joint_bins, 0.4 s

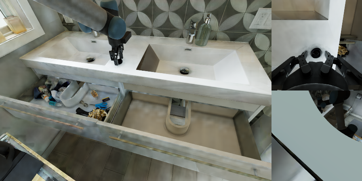R joints -206 -53 92 -129 -90 64, 651 -174 22, 0 0 -100, -100 0 0, 68. Camera 28 -505 445, 66 26 -70, 30 -95 -6

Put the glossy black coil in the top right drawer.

128 128 128 128 128 128 25
